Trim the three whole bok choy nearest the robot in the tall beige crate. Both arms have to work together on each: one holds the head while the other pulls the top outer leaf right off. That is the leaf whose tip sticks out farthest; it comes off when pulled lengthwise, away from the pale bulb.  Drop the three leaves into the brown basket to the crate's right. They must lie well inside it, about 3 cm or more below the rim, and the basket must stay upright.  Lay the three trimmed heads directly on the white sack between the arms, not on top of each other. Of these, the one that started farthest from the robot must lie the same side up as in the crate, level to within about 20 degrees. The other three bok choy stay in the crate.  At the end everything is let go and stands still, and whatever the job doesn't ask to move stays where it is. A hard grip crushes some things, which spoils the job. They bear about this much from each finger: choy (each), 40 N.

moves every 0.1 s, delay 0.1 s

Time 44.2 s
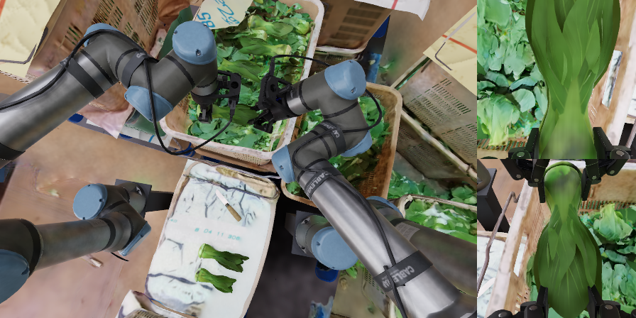C578 R493660316436576509514500599037 L461660321488599499492498400052

R515501498
R526500496
R534500494
R546497492
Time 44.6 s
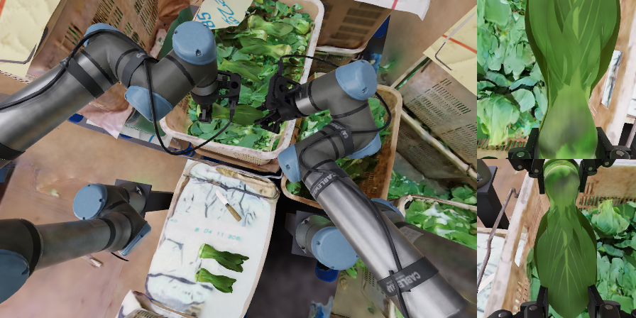C578 R502659315436576509514500599037 L461660321488599499492498400052

R552496491 L500500499
R560492490 L499501488
R563489490 L498501477
R565488490 L497502455
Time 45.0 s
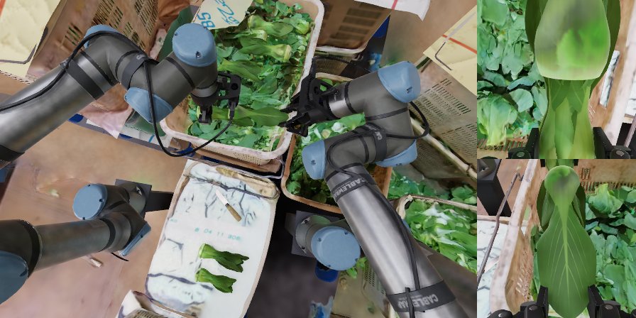C578 R525656312436576509514500599037 L460661315488599499492498400052

R565490491 L496502441500501499490
R565496494500501499490 L495503426499502499490
R565502497 L495503422499503499490
R564513502499501497490 L495508421
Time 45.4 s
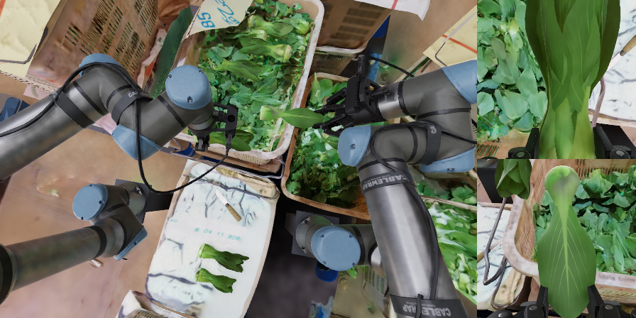C578 R549655310437577510515500599037 L459662289489599499489497401052

R563519505499500497490 L495512423500502498490
R562523507499501497490 L496525429500502498490
R562524507499501497490 L497534433500503498490
R563524507499501497490 L497547439500504499490
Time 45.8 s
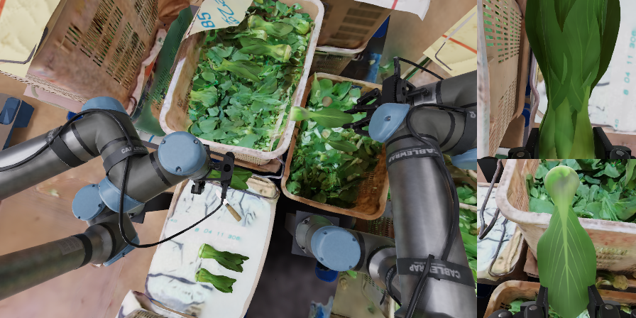C578 R569662312440579510516500599037 L458670266490600499487498401052

R563524507499501497490 L497553441500504498490
R561525506499501497490 L497558444499504498490
R560526506499501496490 L497559443499503499490
R551532504498501495490 L497559444499503499490
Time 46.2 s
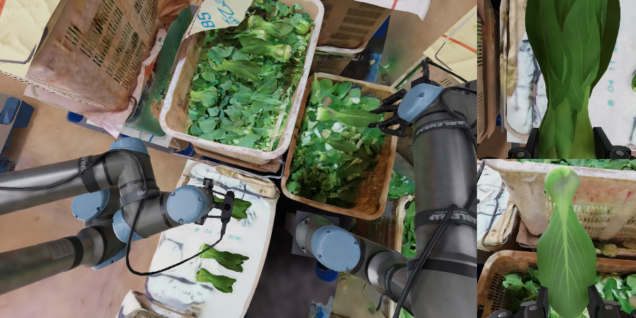C578 R592670315444582510517500599037 L457690245493600499481498402052

R544537503498502495490 L496559444500503499490
R530546500498503493490 L496561449500503499490
R523552498498503491490 L495563454
R514558495497503490490 L494567463499501500490
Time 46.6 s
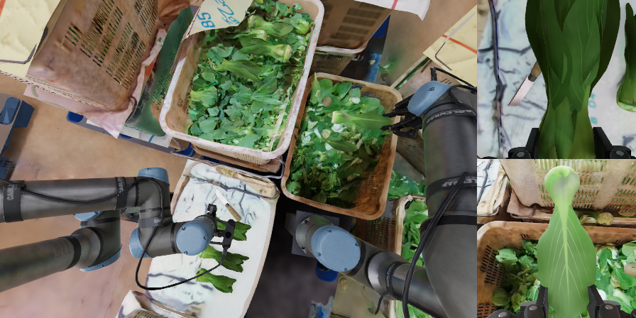C578 R606688316453588510520500598037 L455716224494600499478498402052

R512559495497502490490 L493569469
R511560495497503491490 L493569475
R511559495497503490490 L494567478
R511560495497503490490 L495558484
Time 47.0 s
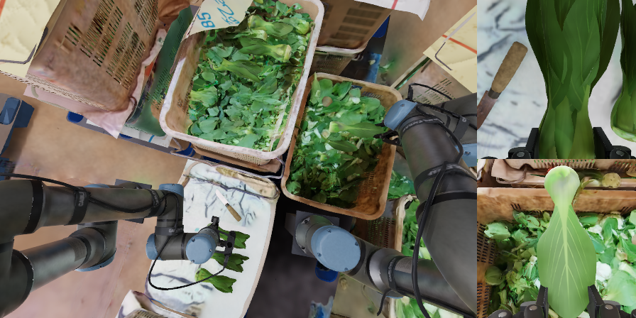C578 R610707315464593509523500597037 L454738216494600499478498403052

R510559495497503490490 L496551488
R511560495497503490490 L497536493
R511559494497503490490 L498527496
R510554494497502491490 L500514498
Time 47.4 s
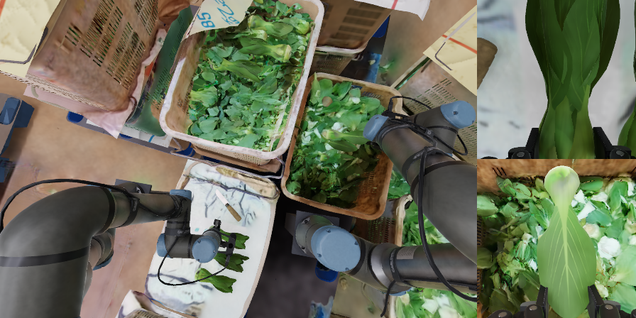C578 R614728314477597507527499596037 L452753213494600499478497403052

R508548495497502493490 L500510499
R505534496498502495490 L501504499
R503524496498501496490 L501502500
R501511497 L501500500
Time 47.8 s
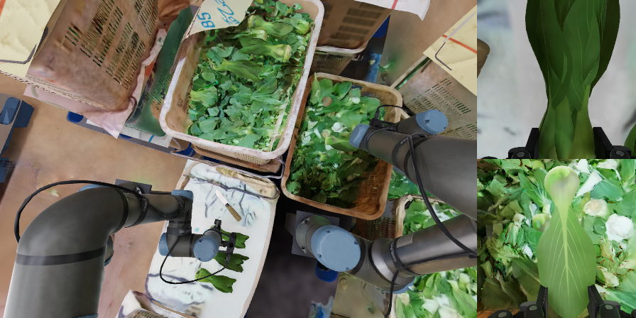C578 R617741313485599505529499596037 L452755213494600499478497403052

R500506498
R499502498
R499502498
R499501498
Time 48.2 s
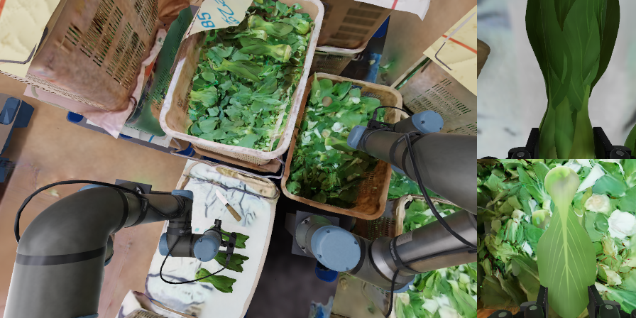C578 R617743313486599504529500596037 L452755213494600499478497403052

hold
hold
hold
hold
R500499500500500500539 L500501499500501500519
